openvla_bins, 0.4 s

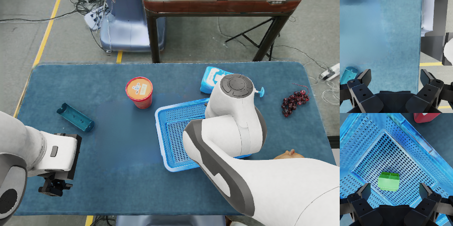R 150 65 729, 3 38 92, -58 76 -30, 85. L -268 151 551, 4 42 91, -2 91 -42, 85. Camera 868, -2 -39 -92

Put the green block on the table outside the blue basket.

123 127 154 128 131 135 255 128 128 128 128 128 128 255
